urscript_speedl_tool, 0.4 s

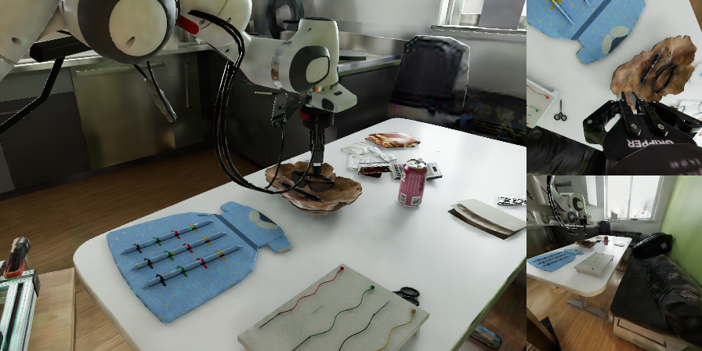R 132 414 901, 6 99 9, 10 -9 99, 20. Camera 572, 0 44 90, 100 0 0

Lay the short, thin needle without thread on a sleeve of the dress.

speedl(in_tool([-0.032, -0.108, -0.027, 0.03, 0.04, -0.27]), a=5)
rq_move(196)
